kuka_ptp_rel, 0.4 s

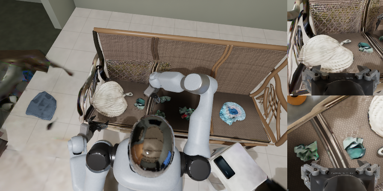R joints -131 -89 64 81 39 8 -43, 498 7 120, 1 7 -100, 52 85 7, 100. L joints 114 -82 -73 -135 -14 35 44, 303 333 153, 79 -20 -57, -23 -97 2, 102. Camera -124 23 1285, 49 3 -87, 10 -99 2

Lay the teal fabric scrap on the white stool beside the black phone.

R: PTP_REL {A1 -12.31, A2 -0.81, A3 15.20, A4 -12.23, A5 -16.73, A6 2.50, A7 -10.46}
R: GRIP(100.9)
